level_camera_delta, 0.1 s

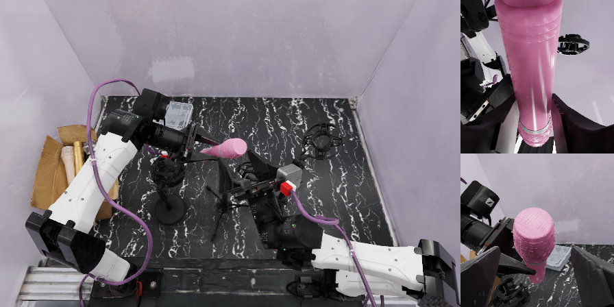R 22 503 301, -31 -38 87, 85 31 44, 77. L -28 558 351, 87 50 -3, 21 -32 92, 33. Camera 899, 1 85 53, 100 -1 0

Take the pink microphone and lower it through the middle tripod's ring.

R491499511499499499501 L500500500500500500467
